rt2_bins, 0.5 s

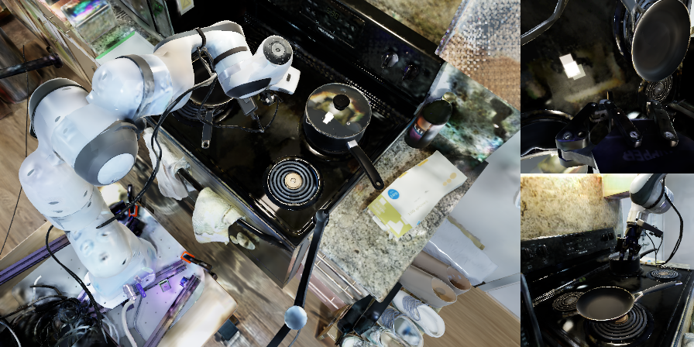R 608 35 202, 18 35 -92, 28 88 39, 47. Camera 73 -473 1190, 31 28 -91, 68 -73 0

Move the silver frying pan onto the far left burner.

0 108 161 114 144 130 128 134
